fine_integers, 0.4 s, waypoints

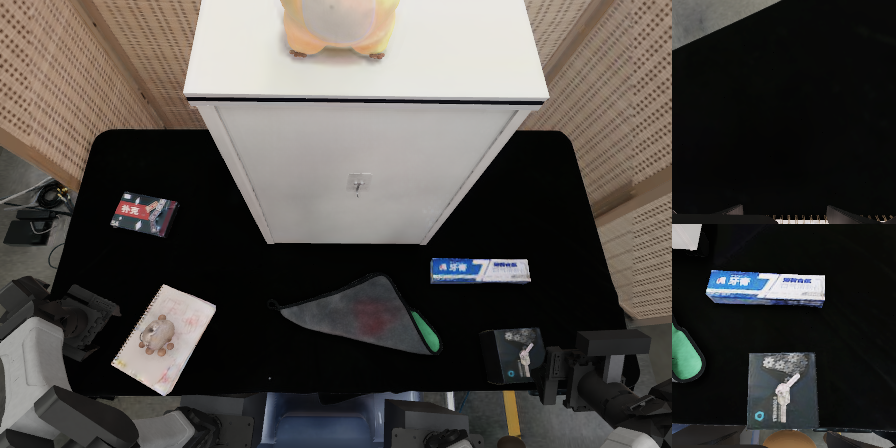R 163 -417 191, 55 7 -83, 11 -99 -1, 74. L 189 498 48, 11 27 -96, 93 -36 0, 74. Camera 149 -8 901, 37 1 -93, 7 -100 1
16330,-41723,19119,-29670,-1630,-8971,7400,18931,49816,4755,-24364,-16695,-3637,7396

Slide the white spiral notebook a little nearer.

16327,-41726,19111,-29679,-1603,-8963,7364,18900,49697,1666,-24512,-16578,-3566,7366
